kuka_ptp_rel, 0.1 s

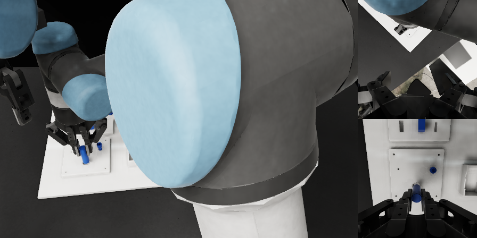R joints -148 -64 101 -127 -90 28, 433 184 70, 0 0 -100, 7 -100 0, 15. L joints -205 -117 117 -90 -89 19, 330 251 295, -1 2 -100, -68 -73 -1, 85. Camera -119 4 697, 71 -5 -70, -6 -100 1

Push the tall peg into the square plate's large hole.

R: PTP_REL {A1 0.00, A2 0.06, A3 -0.01, A4 -0.03, A5 0.00, A6 0.00}
R: GRIP(0.2)
